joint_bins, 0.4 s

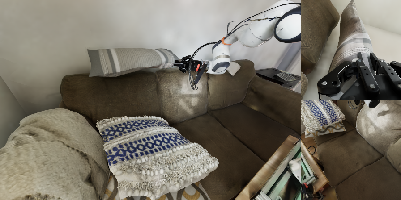R joints 1 47 -17 -94 116 91 -63, 770 76 671, 51 86 8, -26 7 96, 22. Camera 148 672 937, 69 -45 -57, -51 -86 6

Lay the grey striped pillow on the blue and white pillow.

132 103 128 92 121 128 119 1
